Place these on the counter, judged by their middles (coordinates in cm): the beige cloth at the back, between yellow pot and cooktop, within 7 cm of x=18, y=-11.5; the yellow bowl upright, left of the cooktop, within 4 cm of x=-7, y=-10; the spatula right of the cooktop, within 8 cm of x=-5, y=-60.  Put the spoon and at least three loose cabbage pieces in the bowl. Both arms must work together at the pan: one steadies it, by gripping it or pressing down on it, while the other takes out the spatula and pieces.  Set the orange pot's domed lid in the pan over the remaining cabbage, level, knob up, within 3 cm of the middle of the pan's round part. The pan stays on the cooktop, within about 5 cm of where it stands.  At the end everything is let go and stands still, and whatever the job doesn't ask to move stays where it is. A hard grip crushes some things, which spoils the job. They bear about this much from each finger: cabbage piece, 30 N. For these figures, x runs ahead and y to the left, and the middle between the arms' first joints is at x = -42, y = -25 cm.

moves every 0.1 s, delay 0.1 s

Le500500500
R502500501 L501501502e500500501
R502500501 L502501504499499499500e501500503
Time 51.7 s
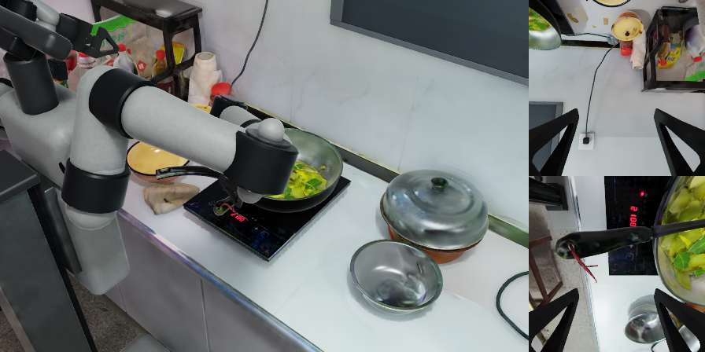C539 R495683455500600499563501578089e501597378 L406625522549560563420502560090e322644474

R502500501 L503502507498499499500e502500505
R502500501 L505502509498499499500e502499507
R502500501 L506503511497499498500e502499508
L507504512496498498500e503498509
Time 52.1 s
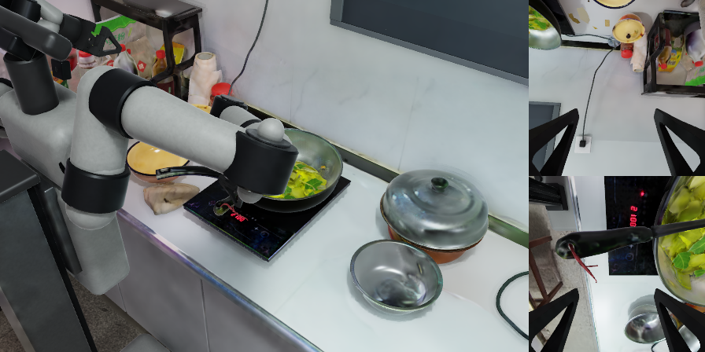C539 R495683455500600499563501578089e501597378 L407627525549563561419507558090e323644476

L509504513496498498500e503498511
L510505515496499498500e504497512
L511506515496499498500e505497513
L512507515495498498500e505497514
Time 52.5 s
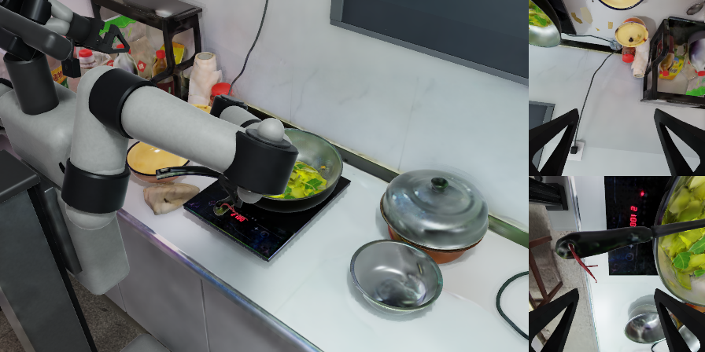C539 R495683455500600499563501578089e501597378 L411630531549566557418514555090e324644480

L514507516495498498500e506496515
L516509516495499499500e506495515
L517510515495499499500e506495516
L517511515495498499500e507495515
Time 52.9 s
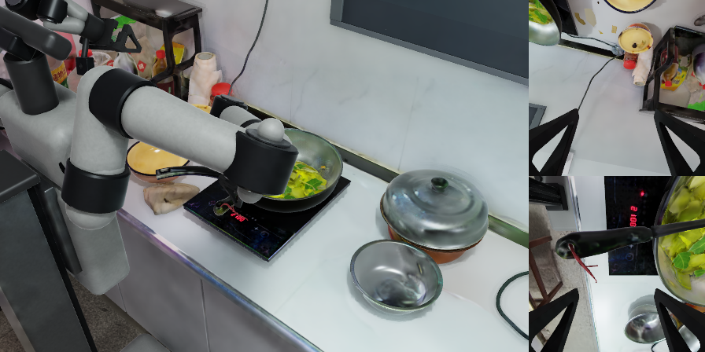C539 R495683455500600499563501578089e501597378 L416636538549570551417521551090e326643486

L518513514494498500500e507494515
L519514512494498500500e507493516
L519514512495498500500e507493515
L519516511495499501500e508493515
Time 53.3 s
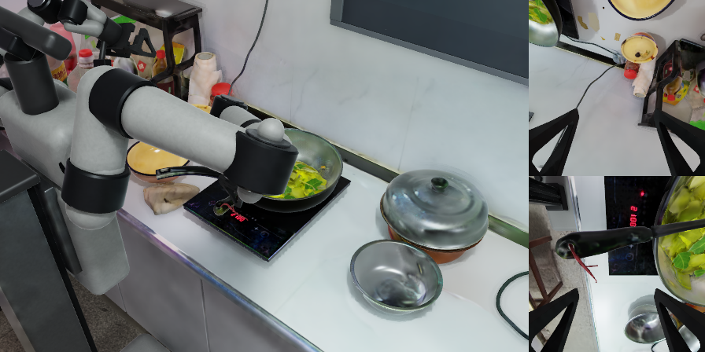C539 R495683455500600499563501578089e501597378 L423643544548576545415527545090e329641491

L520517510496499501500e508492515
L520516509496498501500e508491514
L519518506496498502500e508490514
L518519504497498503500e508490513
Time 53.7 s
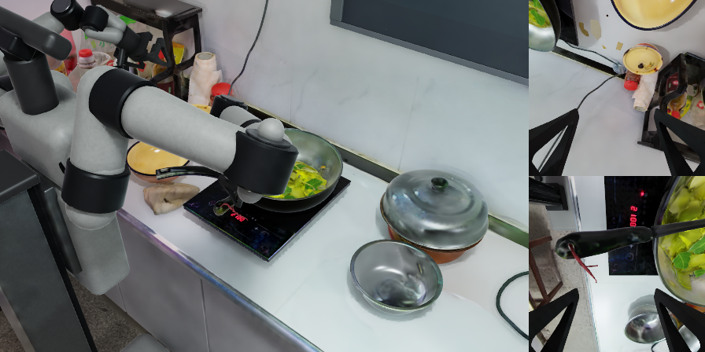C539 R495683455500600499563501578089e501597378 L431655547544582538413528539090e333638498

L517519502497498503500e508489512
L516520500497499503500e507489511
L515520499498499503500e507488510
L513520498499499503500e507488509
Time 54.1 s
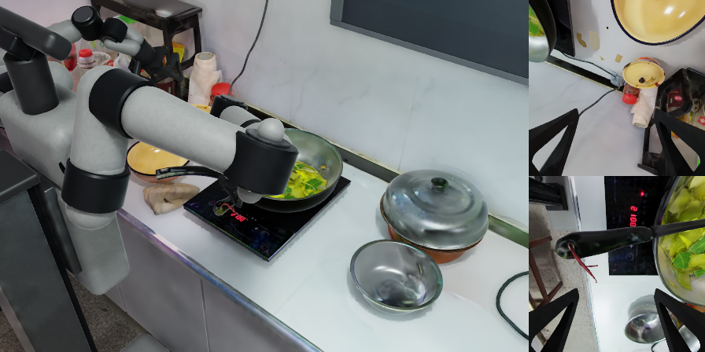C539 R495683455500600499563501578089e501597378 L437665546539586533410527536090e335635501

L511519496499499503500e506487508
L509520494499499504500e506487507
L507520493500499504500e506486506
L505519492501499504500e505486505
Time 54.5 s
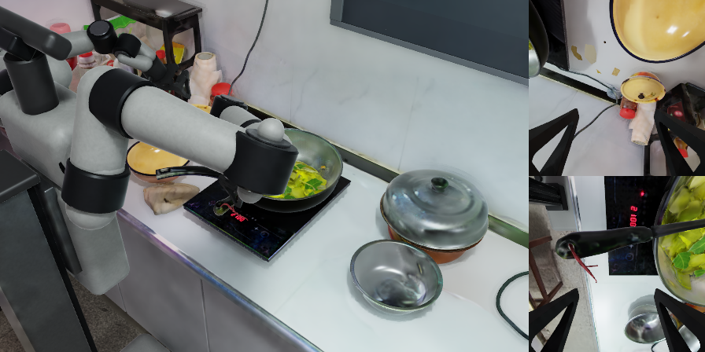C539 R495683455500600499563501578089e501597378 L440676543532590530408522533090e338631504

L502518491501499504500e504486504
L501518489501500504500e504486503
L499517489501500504500e504486502
L497516488501500504500e503486501
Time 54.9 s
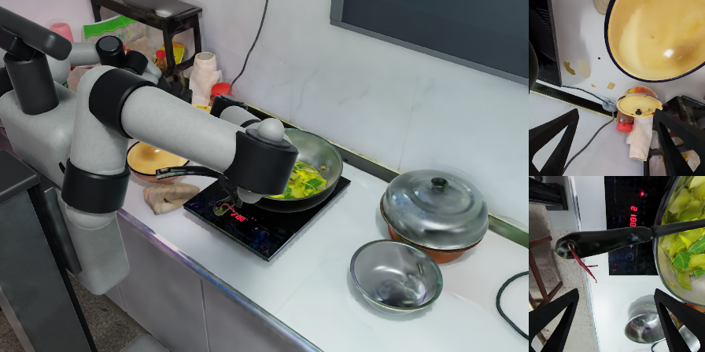C539 R495683455500600499563501578089e501597378 L439688536525593528406515531090e340625506

L495514490502499503500e502486500
L493513489502499503500e501486499
L492512488502500503500e501487499
L492511486502501503500e501487498
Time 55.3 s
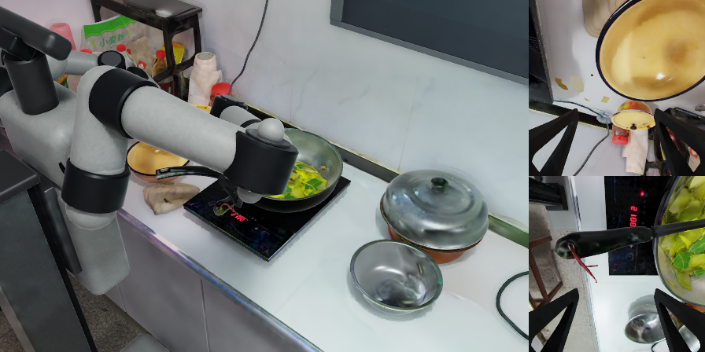C539 R495683455500600499563501578089e501597378 L436695530519594528405510530090e340621505

L491510487503501502500e500487498
L490509488503500502500e499488497
L489507488502500502500e499488497
L490506487502501502500e499489497
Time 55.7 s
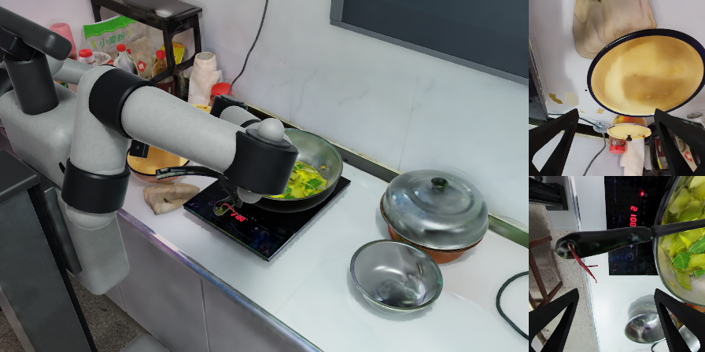C539 R495683455500600499563501578089e501597378 L431701523514595529405505531090e340617504

L490505489503501501500e499489496
L491504489502501501500e499490496
L491502490e499490496
L492501492502500500500e499491496
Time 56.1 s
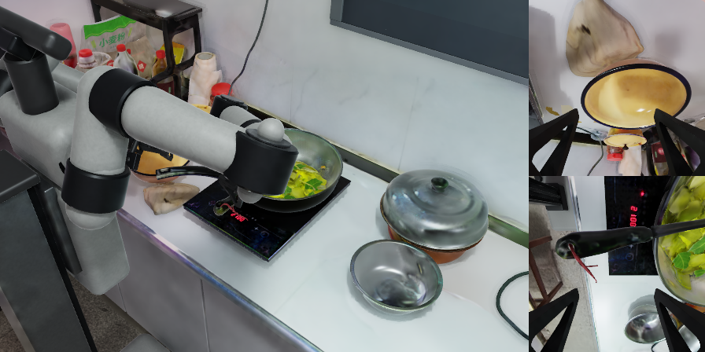C539 R495683455500600499563501578089e501597378 L425705516511595530405502532090e340613503

L491502492502500501500e499492496
L493501493e499494497
L495500495e499494497
L496499495502500500500e499495497
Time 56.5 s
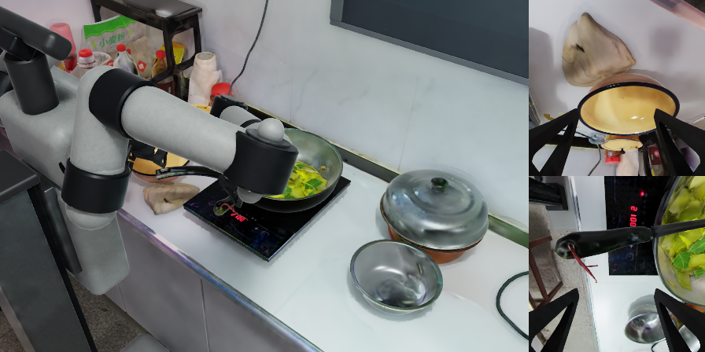C539 R495683455500600499563501578089e501597378 L422707512510595530405500531090e340611502

L497498497e499496498
L499498499e499497498
L499498500e499497499
L500498501e499498499
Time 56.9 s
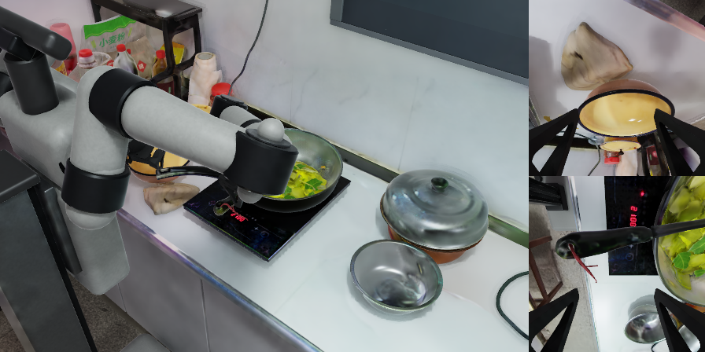C539 R495683455500600499563501578089e501597378 L420707510509595531405499532090e339610501

L501497503
L501498502
L501498502
L501498502
L501498501
L501498500
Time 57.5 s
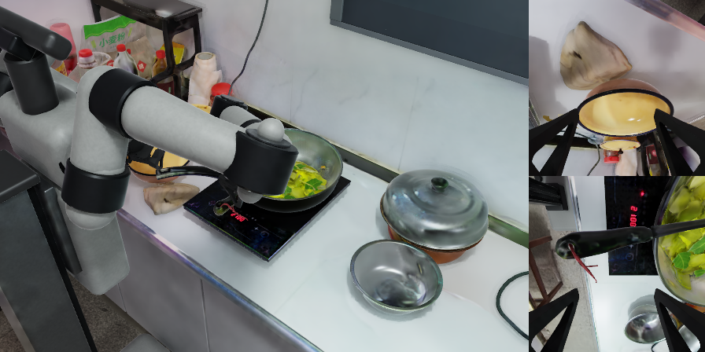C539 R495683455500600499563501578089e501597378 L420707511510594532405499531090e339610501

hold
hold
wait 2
L505506494500497500492
L510512488501494500492
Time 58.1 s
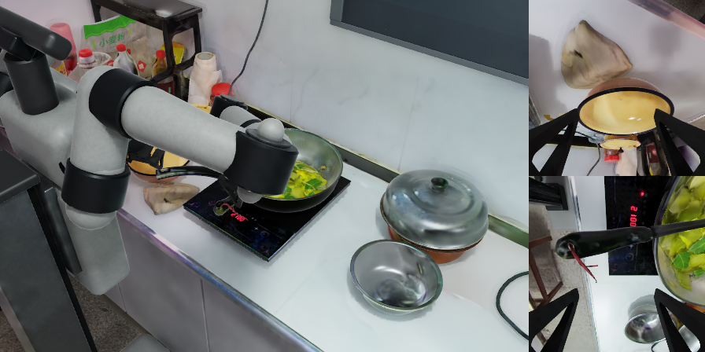C539 R495683455500600499563501578089e501597378 L421707512510594533404500530085e341613502

L517528477500491500483
L520540471499489501487e529552514
L513546478498492501491e528545509
L511542490499497500500
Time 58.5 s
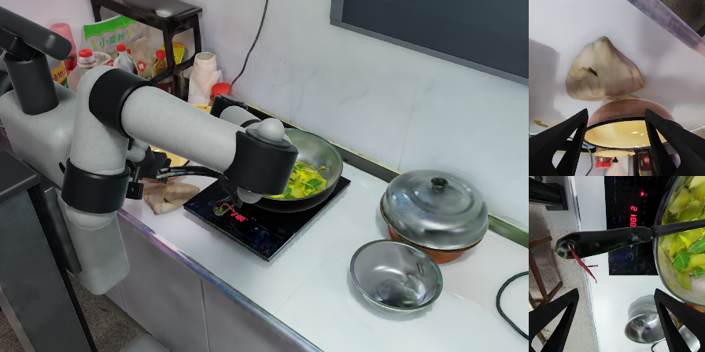C539 R495683455500600499563501578089e501597378 L427721502504594534402498517067e347626505

L506532503
L502528498
L503516497
L503510499
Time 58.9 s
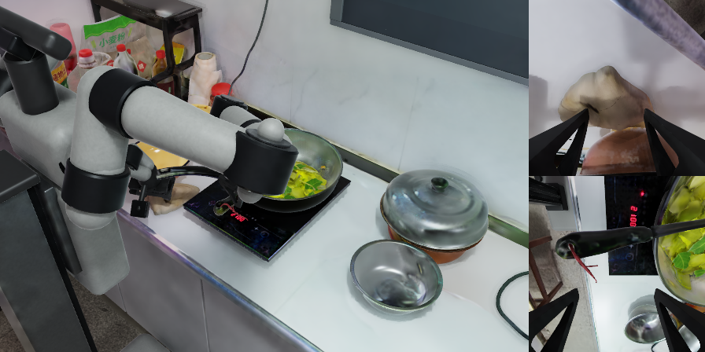C539 R495683455500600499563501578089e501597378 L427731503504594535401498516065e351634506

L502505500500500499460
L501504499499500500460
L499504499499500501460
L496506498499499502460
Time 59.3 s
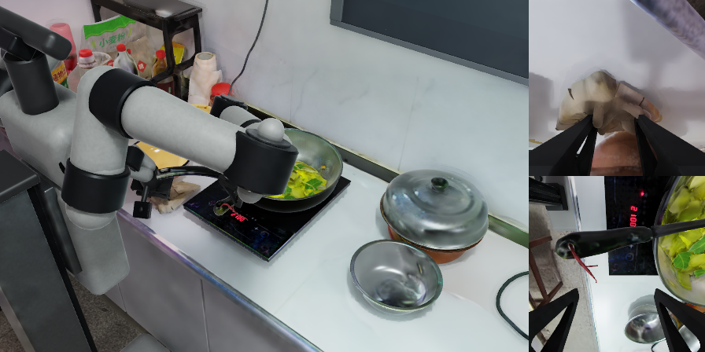C539 R495683455500600499563501578089e501597378 L430730504507593536401501516024e352635506

L495506499499499502476
L495506500499499502478
L494507499499499502478
L494507498499499502478
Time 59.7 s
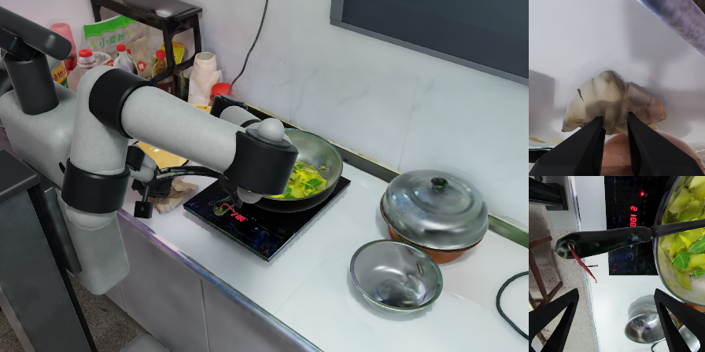C539 R495683455500600499563501578089e501597378 L430730504507593536401501516023e352636506

L495507499
L495506499
L494507499
L495507499
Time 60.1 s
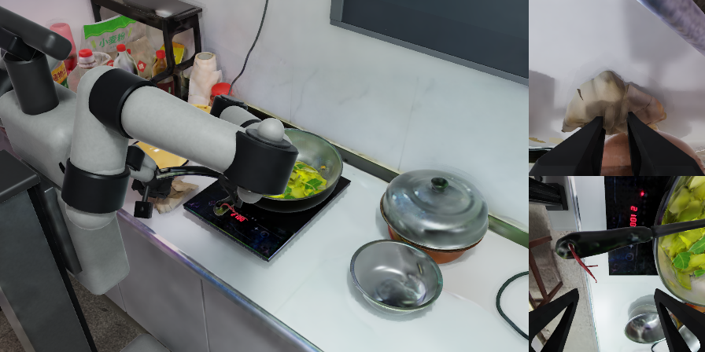C539 R495683455500600499563501578089e501597378 L430730504507593536401501516023e352635506

L495506499
L494507499
L494507499
L495506499
L495499499
L496492499
L498475501499501502490
L501460503500503500490
L506447509503510497490
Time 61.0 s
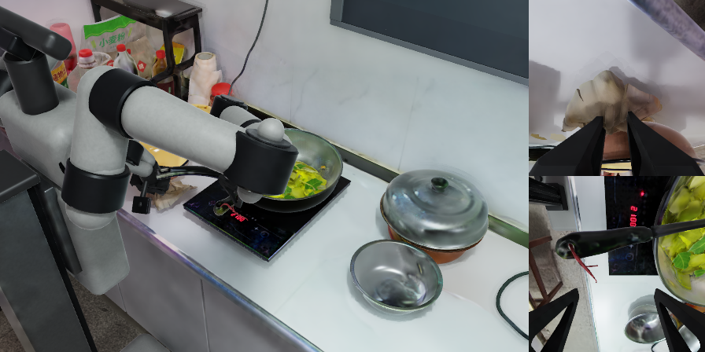C539 R495683455500600499563501578089e501597378 L431718504509593535402502521023e349626505

L506443513504515496490
L513446525504515496490e492447496
L519450534504513496490e499454497
L531460546504509496490
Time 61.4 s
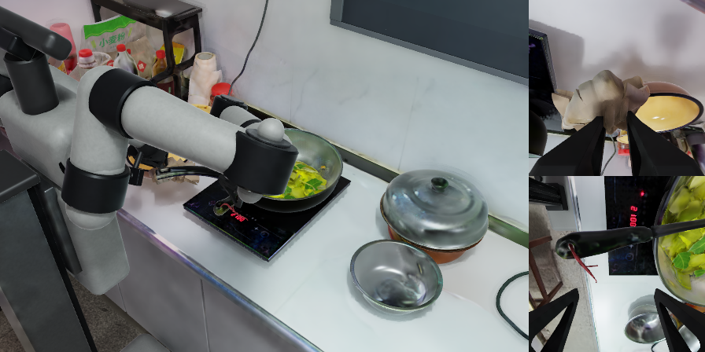C539 R495683455500600499563501578089e501597378 L435700510521592535408506539023e347613506

L536473550502504498490
L540490550501503499490
L545499544500505499491
L546504544499504499500
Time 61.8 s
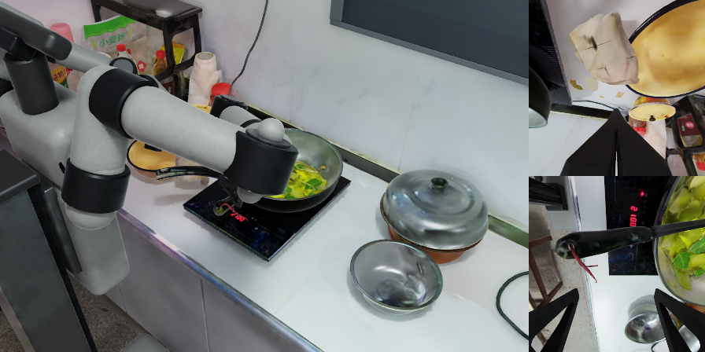C539 R495683455500600499563501578089e501597378 L449693533524590537410506544000e356611510

L547505544499503499500
L544513537498504499500
L541521532498504499500
L532538521498502499500
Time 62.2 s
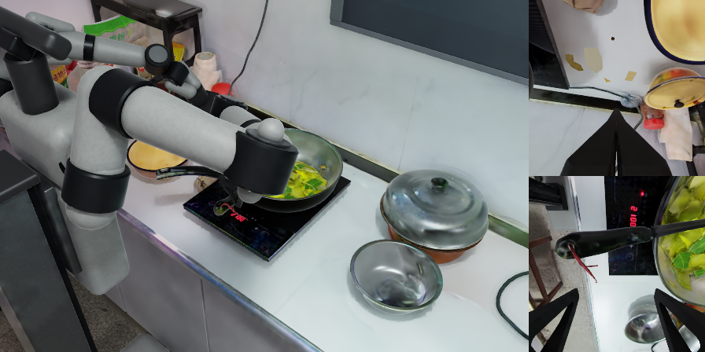C539 R495683455500600499563501578089e501597378 L466696553527589537412507547000e371621514

L526549512
L519558503497502501500
L516560501497501501500
L514548500
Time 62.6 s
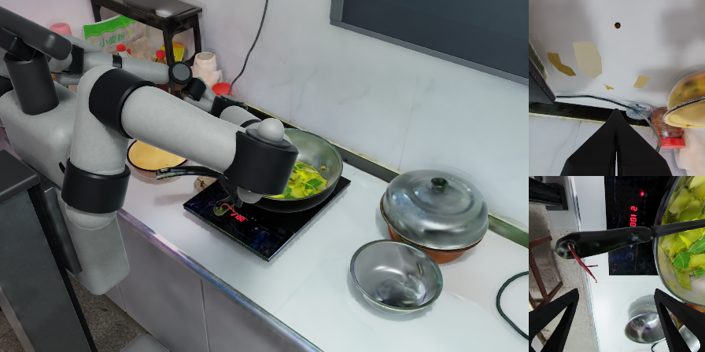C539 R495683455500600499563501578089e501597378 L473719560527589537412506548000e386634513

L512540497
L508526495
L504516494
L502507496499500500540
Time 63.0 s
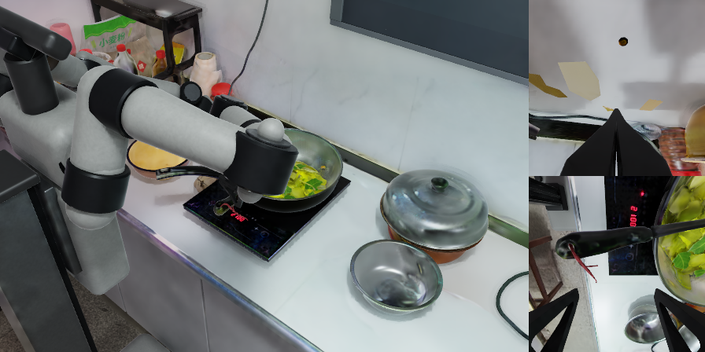C539 R495683455500600499563501578089e501597378 L476727560527589536413507549000e392639511

L501503498499500500540
L500503498499500500540
L501503498499500500540
L500503498499500500540
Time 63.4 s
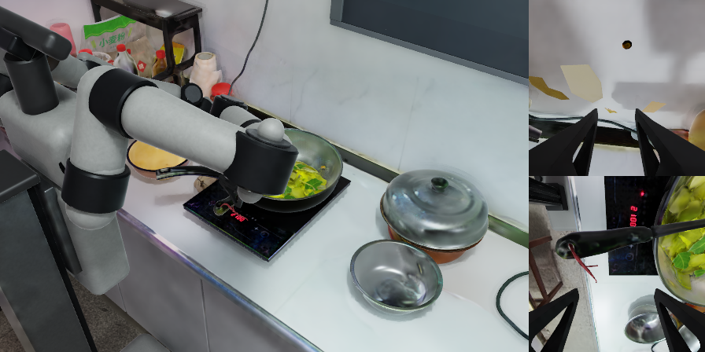C539 R495683455500600499563501578089e501597378 L476727560528589536413507549059e393640511

L500503498499500500531
L500502497499500500514
L500502498
hold
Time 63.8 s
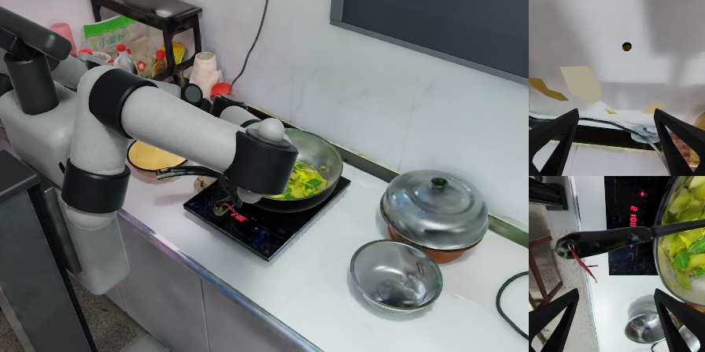C539 R495683455500600499563501578089e501597378 L476728560527589535413507549089e393640511

hold
hold
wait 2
L499493499499501501500
L499485498498503503500
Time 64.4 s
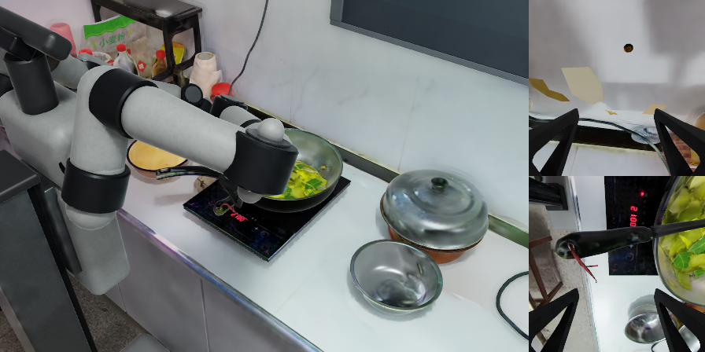C539 R495683455500600499563501578089e501597378 L476728558527590534413508549089e393639511

L497468494496507506495
L494454492496509508495
L489453478496510509481
L482462463495511510484
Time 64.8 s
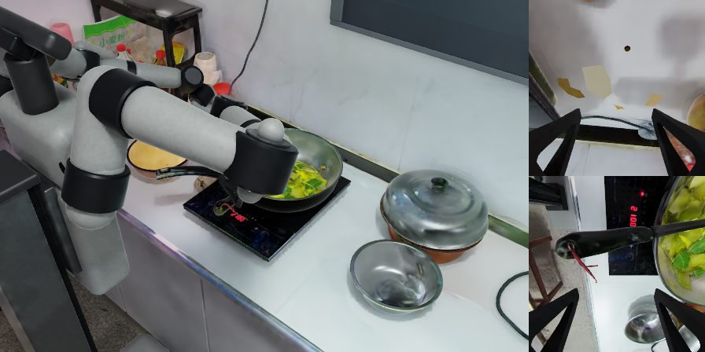C539 R495683455500600499563501578089e501597378 L473712549521596521420504560071e389630513

L475479455495510509482
L471489457497507508491
L471500460498505506492
L474505463499503504500
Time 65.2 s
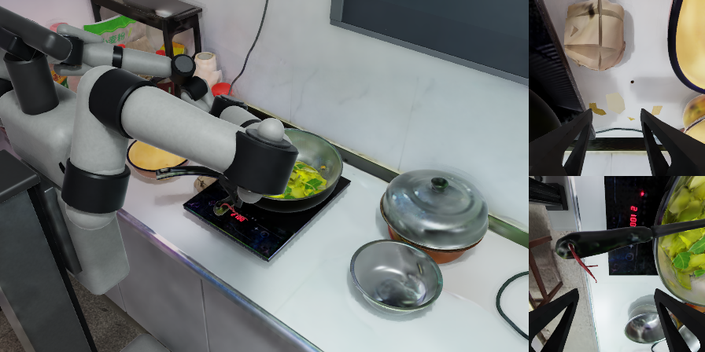C539 R495683455500600499563501578089e501597378 L464709529514598512427502569055e381624515

L479506475500501503500
L485504483500501502500
L492501495
L495501498
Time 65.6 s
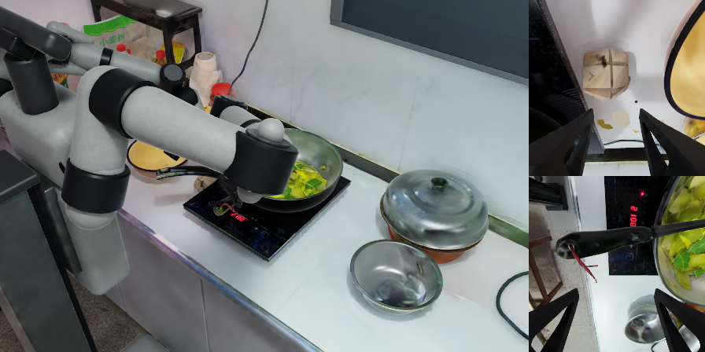C539 R495683455500600499563501578089e501597378 L460710523513599512429501570054e377623515

L497501500
L497501500
L497501500
L497501501
L498500500
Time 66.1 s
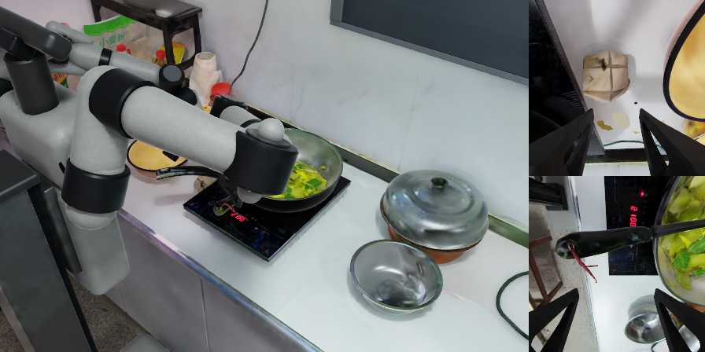C539 R495683455500600499563501578089e501597378 L460711523512599512428500570054e376623514

hold
hold
hold
hold
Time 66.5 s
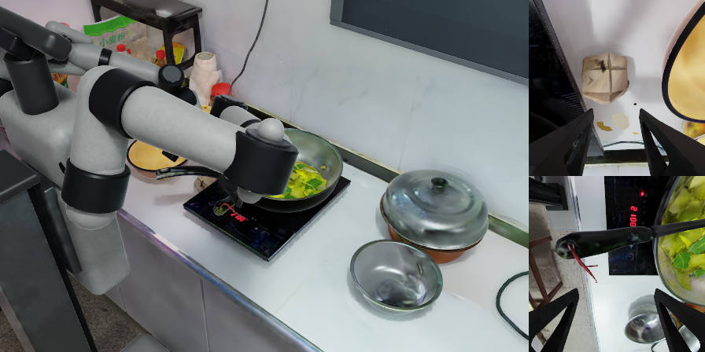C539 R495683455500600499563501578089e501597378 L459711523512599512428500570054e377623514

L500505499500500501500
L501510498499500502500
L501520498
L502526495498500502500
L502527494
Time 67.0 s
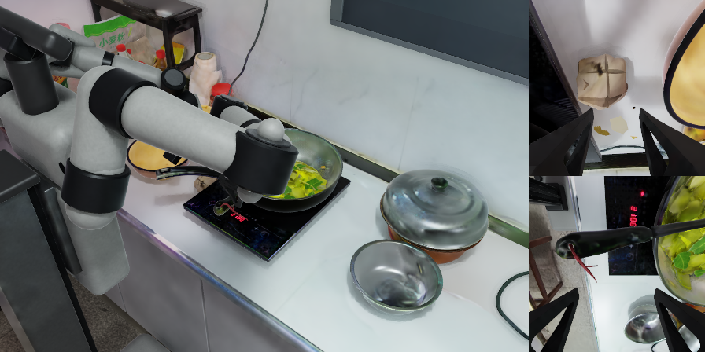C539 R495683455500600499563501578089e501597378 L459717523509599512427498569054e378626514

L503522495
L504519496
L502520498
L501521499
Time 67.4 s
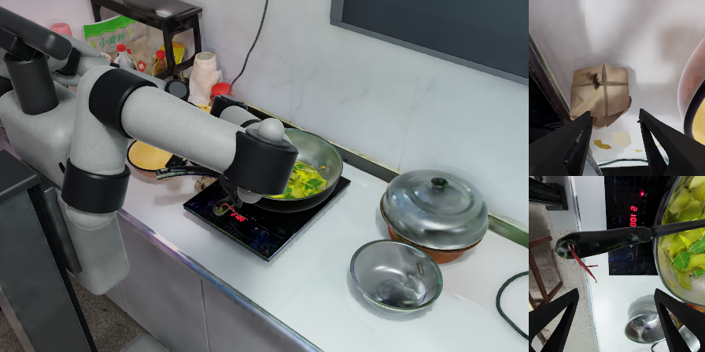C539 R495683455500600499563501578089e501597378 L461723522510599511428500570054e381630514

L496525500
L495526500
L500500500500500500500
L500500500
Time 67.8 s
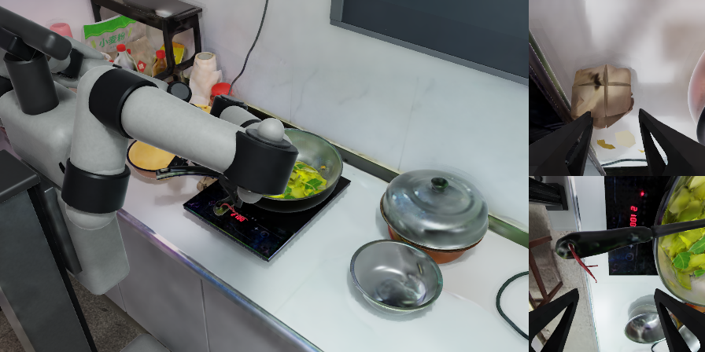C539 R495683455500600499563501578089e501597378 L461723522511599510429501571052e381631514

L499501499
L499501499
L499500499
hold
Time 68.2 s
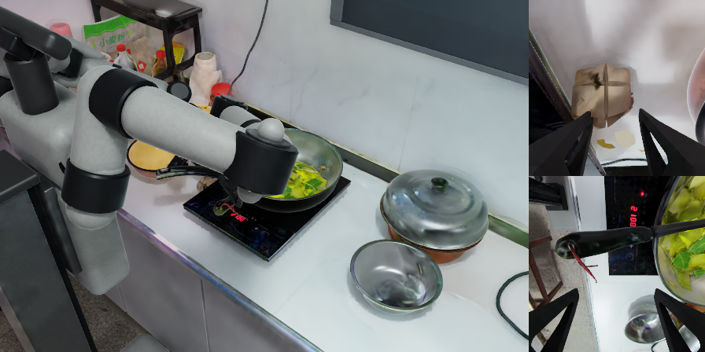C539 R495683455500600499563501578089e501597378 L461723522511599510429501571053e381631514

hold
hold
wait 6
L499497499
L499493499
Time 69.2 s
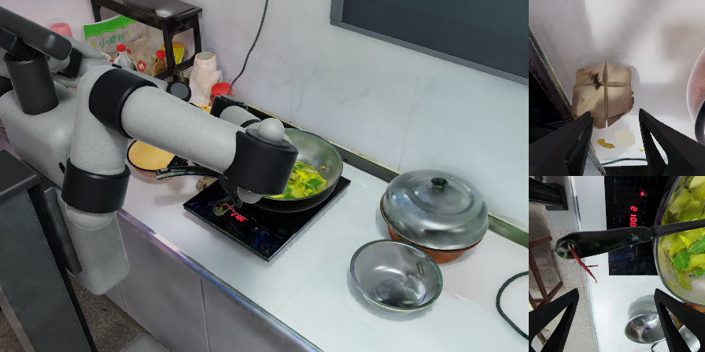C539 R495683455500600499563501578089e501597378 L461723522511599510429501570053e380630514

L497488493500500498493
L496483488500500496493
L491487480499500493479
L486494477499498490483
